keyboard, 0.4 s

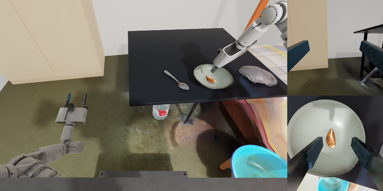R 392 443 589, 0 92 38, 86 -19 48, 54. L -425 659 583, 0 -23 97, 100 0 0, 94. Base. Camera 1282, 0 75 66, 100 0 0

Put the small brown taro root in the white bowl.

R> r8 x1
